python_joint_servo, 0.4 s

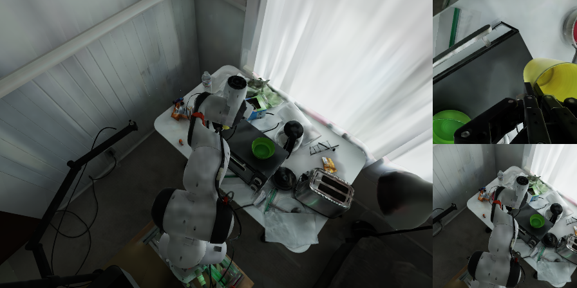R joints 38 -4 -10 -114 3 118 56, 502 283 338, 7 11 -99, 47 87 13, 5. Camera 40 -86 1268, 32 32 -89, 70 -72 0
arm.servo_j([0.670, -0.062, -0.178, -1.986, 0.057, 2.053, 0.982])
arm.gripper.move(0.005)

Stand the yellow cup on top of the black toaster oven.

arm.servo_j([0.609, 0.023, -0.243, -1.894, 0.084, 2.018, 0.874])
arm.gripper.move(0.000)
